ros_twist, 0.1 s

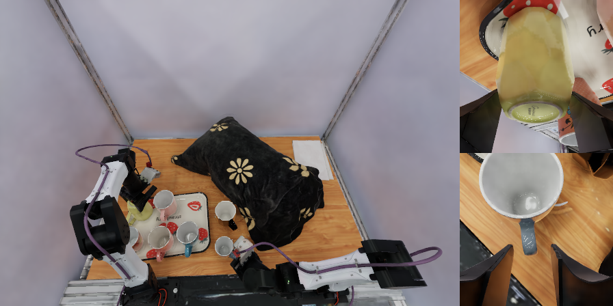R 87 -9 60, 60 59 -54, 71 -71 1, 40. L 298 404 101, -2 0 -100, -55 -84 1, 72. Camera -66 33 891, 62 -3 -79, -4 -100 1

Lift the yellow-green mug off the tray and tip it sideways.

right_twist: {linear: {x: -0.059, y: -0.064, z: 0.052}, angular: {x: 0.00, y: 0.00, z: 0.00}}
right_gripper: {position: 0.055}
left_twist: {linear: {x: 0.000, y: 0.000, z: 0.000}, angular: {x: 0.00, y: 0.00, z: 0.00}}
left_gripper: {position: 0.030}
